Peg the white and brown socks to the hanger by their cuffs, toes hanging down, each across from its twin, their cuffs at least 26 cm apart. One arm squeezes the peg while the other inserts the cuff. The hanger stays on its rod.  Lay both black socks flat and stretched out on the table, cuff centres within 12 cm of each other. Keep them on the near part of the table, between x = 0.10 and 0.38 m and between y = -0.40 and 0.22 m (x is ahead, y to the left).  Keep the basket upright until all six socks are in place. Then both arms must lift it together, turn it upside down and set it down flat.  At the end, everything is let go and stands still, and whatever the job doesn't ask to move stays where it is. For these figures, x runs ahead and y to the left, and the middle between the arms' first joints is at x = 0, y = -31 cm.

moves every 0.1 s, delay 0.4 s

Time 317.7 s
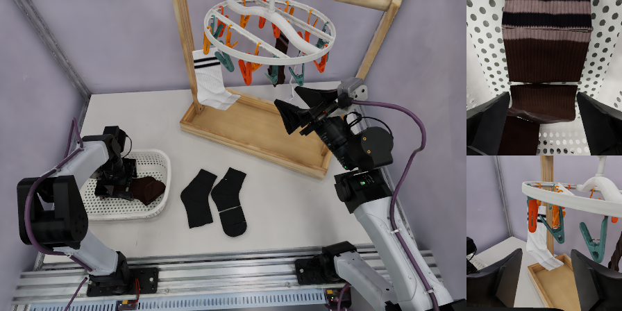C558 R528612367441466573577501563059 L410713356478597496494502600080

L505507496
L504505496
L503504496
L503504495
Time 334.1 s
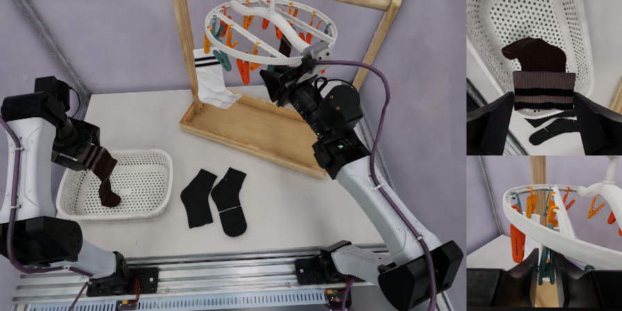C558 R518609384443475578581501559019 L399660357469593520529490595070

L509475506508524516500
L510474507509524516500
L511474508510524516500
L512474509511524515500
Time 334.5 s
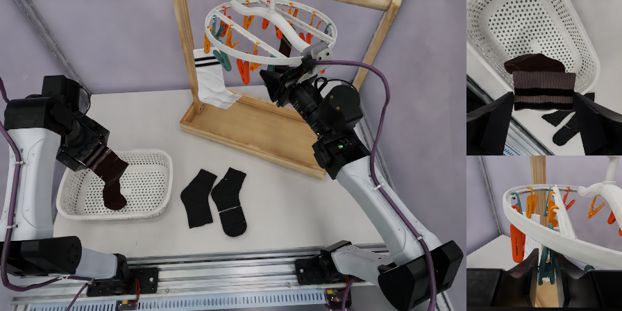C558 R518609384443475578581501559019 L406653355466589531553490584070

L514475511512523514500
L517476512513522513500
L521478514515521511500
L524481514516520509500
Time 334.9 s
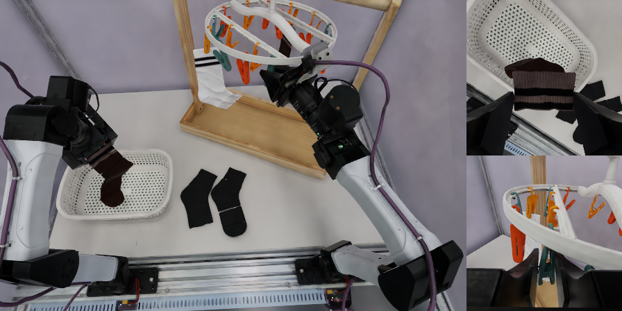C558 R518609384443475578581501559019 L412647354467583545573492568070

L526486515517519507500
L529489516518518505500
L534491519519518502500
L537491521521517500500
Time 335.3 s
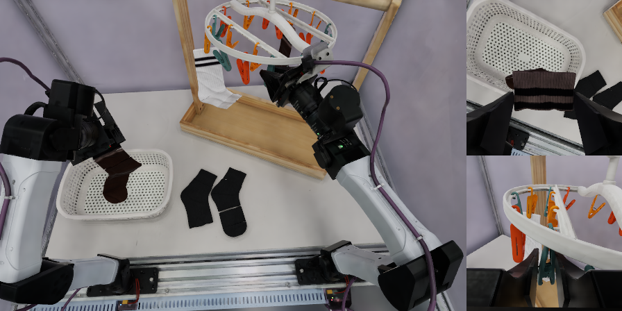C558 R518609384443475578581501559019 L419641354472576559586492551070

L541490522523516498500
L544490523524516496500
L546488523525516494500
L547486523526515493500
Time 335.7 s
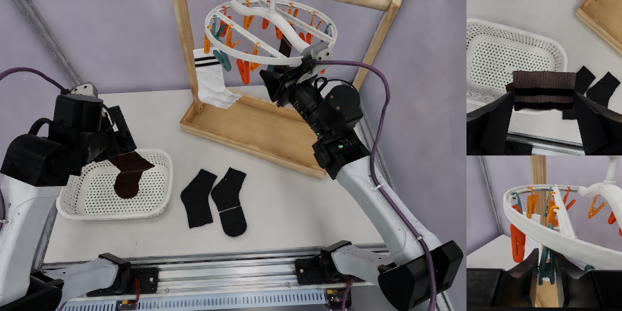C558 R518609384443475578581501559019 L430637353486565575595489528070

L549485523527516492500
L551483521527516491500
L551481521527517490500
L554480519527518489500
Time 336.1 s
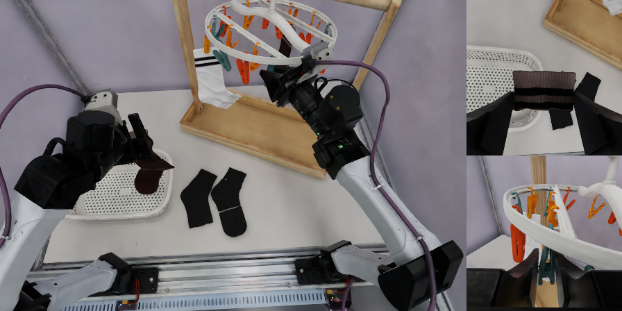C558 R518609384443475578581501559019 L442638354503552586598482508070

L556479516526519488500
L557479513526520488500
L557477511527521488500
L557477510527521487500
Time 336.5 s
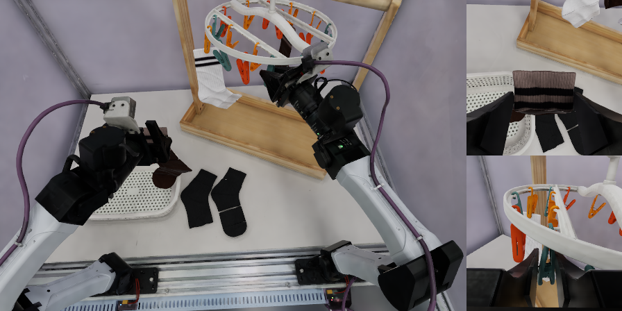C558 R518609384443475578581501559019 L454638357518534592597479489070

L556477509528521488500
L556479507527521488500
L554479505528521489500
L552476503528521488500
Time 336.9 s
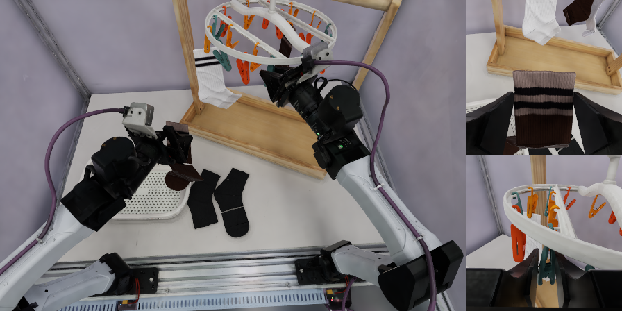C558 R518609384443475578581501559019 L468636359536515592591475468070

L550476501528520488500
L548473499529520487500
L546474499527518488500
L543477499525516489500
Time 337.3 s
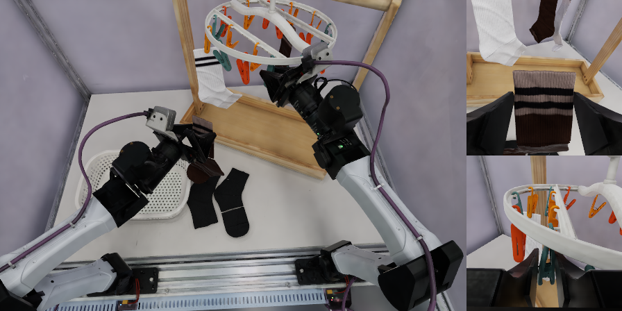C558 R518609384443475578581501559019 L483637363553497585582477448070

L539477501522514491500
L537471503521512490500
L534465506519509490500
L532467508517506491500
